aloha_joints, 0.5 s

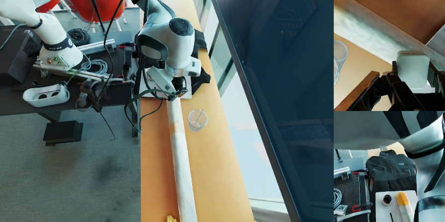R joints -40 35 14 -104 -8 137 -58, 569 -295 146, -2 4 -100, -56 82 4, 44. Camera 511 -707 763, 3 45 -89, 100 -6 0
[-0.706, 0.605, 0.241, -1.815, -0.137, 2.383, -1.016, 0.50]

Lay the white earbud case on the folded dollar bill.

[-0.607, 0.506, 0.266, -1.980, -0.185, 2.483, -0.929, 0.04]
